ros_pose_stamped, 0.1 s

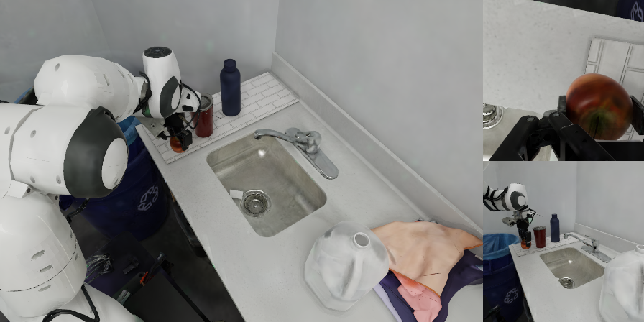R 477 313 74, 1 0 -100, 7 100 1, 62. Camera 119 -313 874, 44 42 -79, 69 -72 0
pose: {position: {x: 0.4772, y: 0.3129, z: 0.0740}, orientation: {x: 0.036, y: 0.999, z: 0.002, w: 0.003}}
gripper: {position: 0.0622}

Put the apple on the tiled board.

pose: {position: {x: 0.4951, y: 0.3719, z: 0.0747}, orientation: {x: 0.045, y: 0.999, z: -0.001, w: 0.000}}
gripper: {position: 0.0225}
